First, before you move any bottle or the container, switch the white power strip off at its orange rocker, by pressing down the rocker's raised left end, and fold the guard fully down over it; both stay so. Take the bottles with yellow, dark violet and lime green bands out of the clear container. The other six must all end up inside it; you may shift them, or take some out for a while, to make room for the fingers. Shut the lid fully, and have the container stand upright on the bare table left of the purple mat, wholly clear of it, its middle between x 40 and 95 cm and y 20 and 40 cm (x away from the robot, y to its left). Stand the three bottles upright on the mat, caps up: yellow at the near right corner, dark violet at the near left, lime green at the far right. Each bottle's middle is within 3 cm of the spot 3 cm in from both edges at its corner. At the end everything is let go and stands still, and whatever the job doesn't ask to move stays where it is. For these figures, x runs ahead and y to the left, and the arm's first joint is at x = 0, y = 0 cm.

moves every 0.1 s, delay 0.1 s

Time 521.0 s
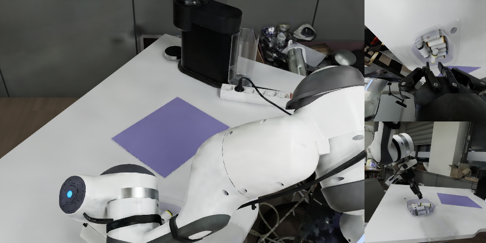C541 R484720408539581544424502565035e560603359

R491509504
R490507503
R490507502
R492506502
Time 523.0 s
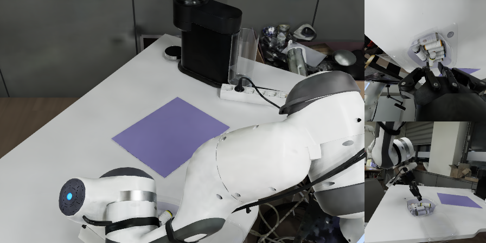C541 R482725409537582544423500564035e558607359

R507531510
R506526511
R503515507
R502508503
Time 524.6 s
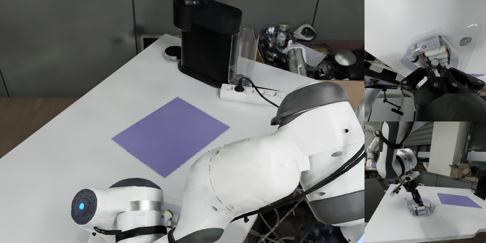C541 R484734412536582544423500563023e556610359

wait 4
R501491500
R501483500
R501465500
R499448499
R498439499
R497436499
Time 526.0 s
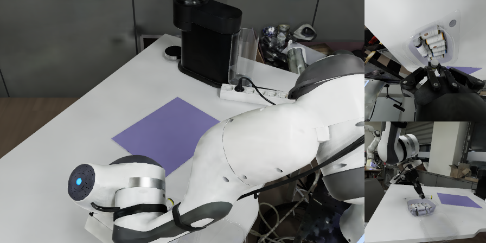C541 R485720411536584541423502564023e561600361

R496483504504498499490
R495483504504498500490
R495484502503499500490
R495488501
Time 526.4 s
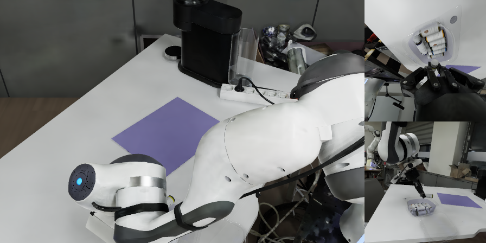C541 R485717412536582544422501563023e561599361

R496493500
R497497500
hold
hold
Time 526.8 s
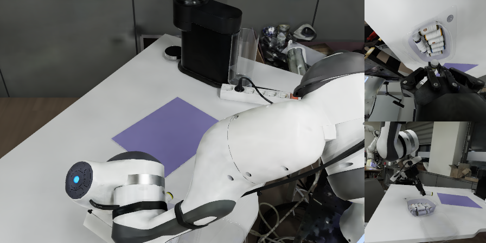C541 R485715412536582544422501563023e562599361

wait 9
R499502500
R499502499
R503501507498502503490
R506501515496503506490
R512500528493505512490
R518498537490506517490
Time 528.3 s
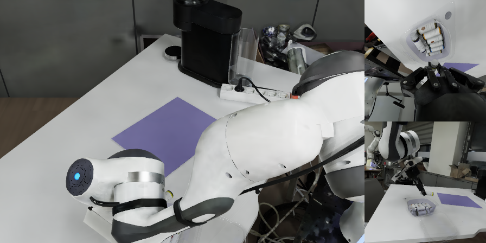C541 R484716416534583544423498564023e562597362

R521496532489506516490
R526494531486506517490
R527494529485506518490
R525495525486505517490
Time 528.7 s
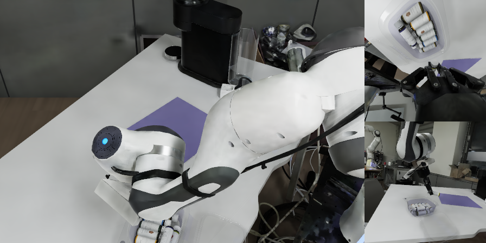C541 R489715431522591534430490571023e565588369

R526495528485505517490
R526495530485505519490
R523494527487504517490
R525494529487504518490
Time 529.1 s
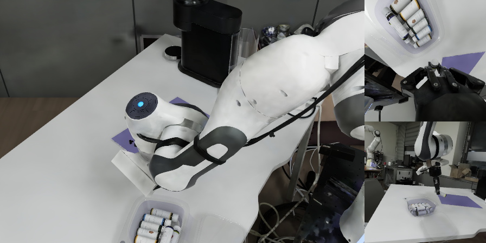C541 R494715440511596525436488576023e568581378

R524493529487504519490
R522495525488504518490
R523495528488504518490
R523494530488504519490
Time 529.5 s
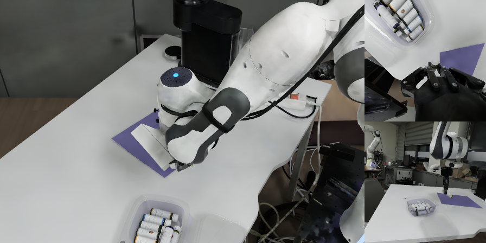C541 R499715451498599514443487581023e572575390

R522494530490504518490
R524493534491504518490
R524493535491505518490
R524493534492505517490
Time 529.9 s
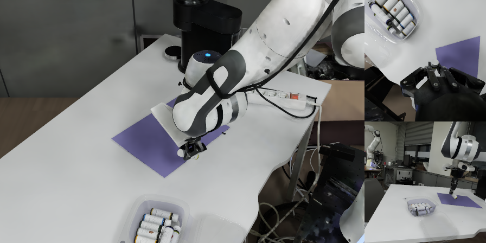C541 R503715462481598503450488586023e575571403

R526494538493505517490
R526496539494505516490
R525498537493505515490
R524499538493505515490
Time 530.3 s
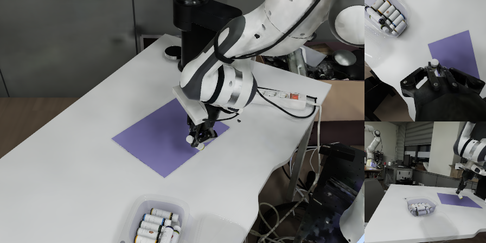C541 R510714476464593496458488590023e579570414

R523499539493505516490
R523501541493505516490
R524504543493506515490
R525508545493506514490
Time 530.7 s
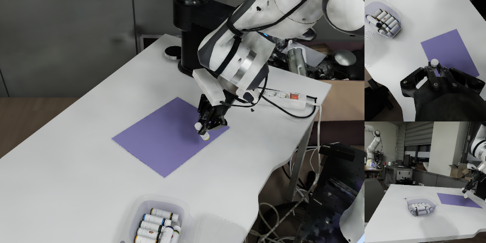C541 R515711486450586490464490593023e582571422

R525511546493506513490
R520513533496505508490
R520514534496505508490
R519514535495505509490
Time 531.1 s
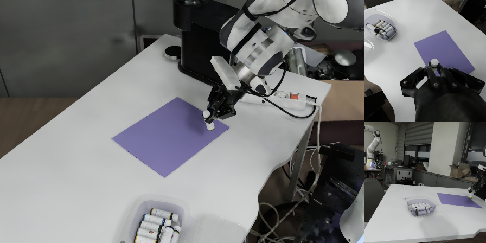C541 R520711497438578487470493595023e582573431

R522513541494506511490
R520514535496506508490
R522515537496506509490
R521515538495506510490
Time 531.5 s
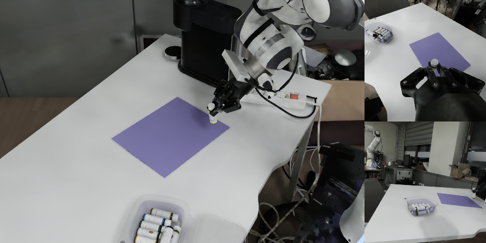C541 R524712507429569484475497597023e582578439

R521515540494506511490
R519515533496505508490
R516525525498504505490
R510531516499503503490
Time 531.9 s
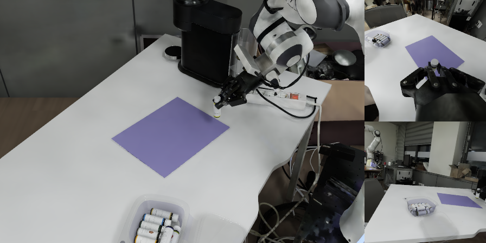C541 R529712517422560483480500598023e582584447

R506534511499503501490
R504530507
R505528506
R505524504
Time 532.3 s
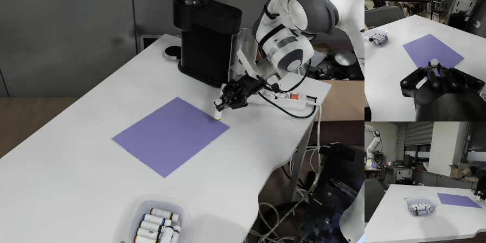C541 R529719519421559483480502598023e580589452

R506522504
R506521503
R507519503
R507519502
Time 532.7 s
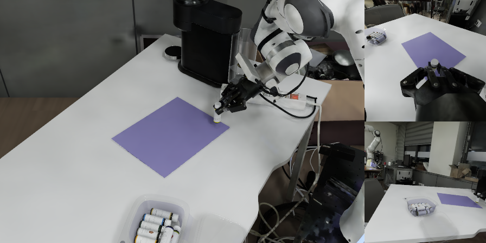C541 R529722519421559483480502598023e579591453

R507519502
R507518502
R507516502
R507513502
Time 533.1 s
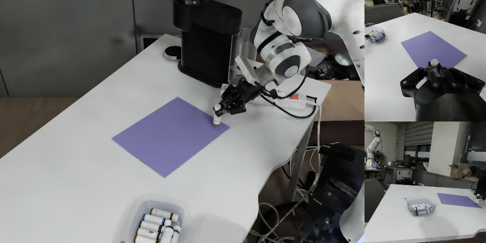C541 R529724519421559483480502598023e579593454

R507511502
R507510502
R507510501
R506508500
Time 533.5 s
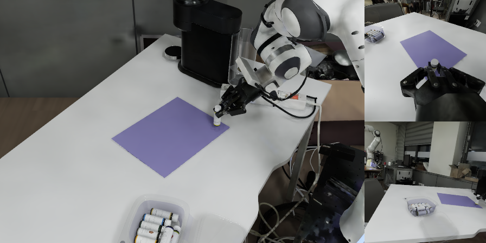C541 R530726520420558484481501598023e579594455

R504504500
R502501500
hold
R501498500
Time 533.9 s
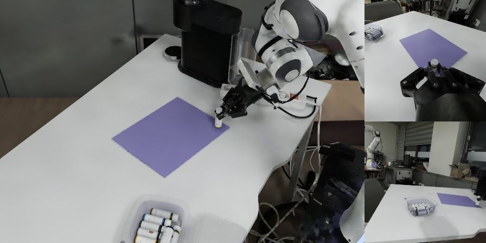C541 R530727520420559485482501598023e578595456

R501498500
hold
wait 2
R500499499
R499498498
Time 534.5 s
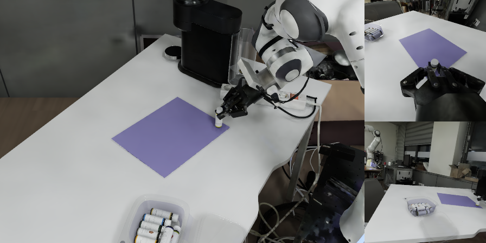C541 R531727520421559485482501598023e578595455

R500498498
R500498499
R501498499
hold
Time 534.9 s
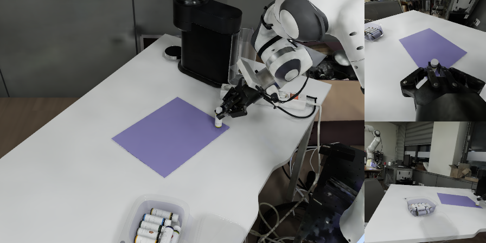C541 R530727520421559485482501598023e578594455

hold
hold
hold
R500502500
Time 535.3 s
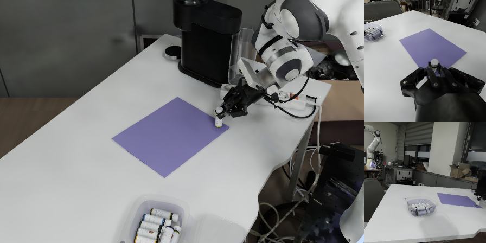C541 R531727520421559485482501598023e578594455

R499503500
R499504500
R499506500
R499505500500500501537
R499505501500500501537
R499505501500500501537
R499505501500500501528
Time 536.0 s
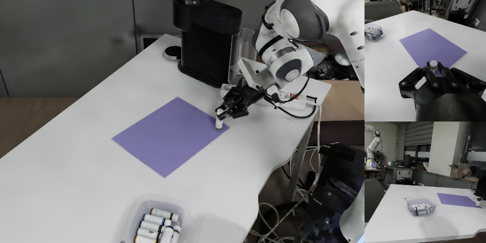C541 R531727520421559485483501598045e578594455

R499505501500500501519
R499505501500499500510
R499505501
R499505501
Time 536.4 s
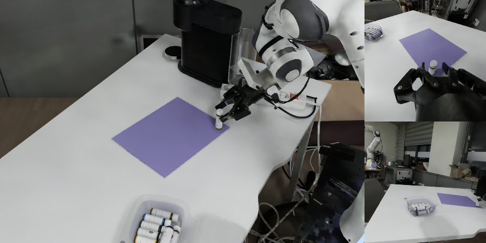C541 R531727519421559485482501598060e578594455

R499504501
R499502502
R499501503
R499500503
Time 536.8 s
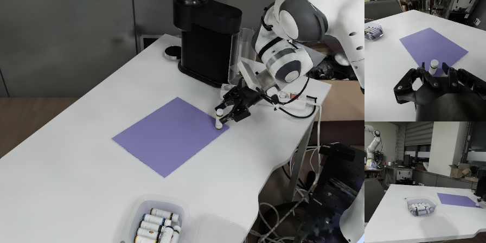C541 R531728520421559485482501598060e578595455

hold
hold
R507492500
R514485501
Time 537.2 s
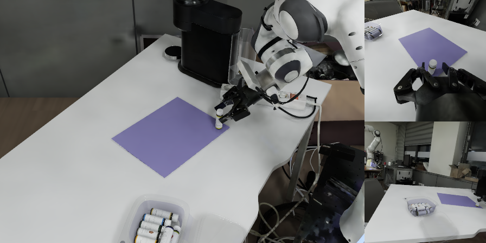C541 R531728521421559485482501598060e579595456

R524473502
R532461502500499500500
R527448495504495495500
R518440486506492491500
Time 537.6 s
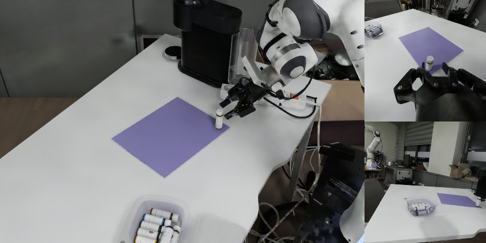C541 R539722524423562485479498598060e581590453

R502451468508490488500
R489466454508491486500
R484481444508492486500
R485491439507492486500
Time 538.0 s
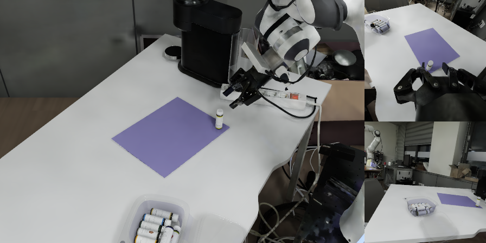C541 R535713518431570484469491595060e583581445

R488495440507492486500
R491494442508492486500
R496492457505495490500
R495491457505495491500
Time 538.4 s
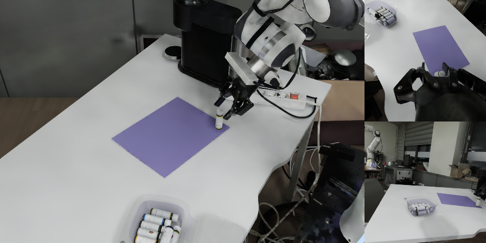C541 R529714502443581484458488590060e583575433

R495491456506495491500
R493492451507493489500
R495492459505495491500
R493492457506495491500
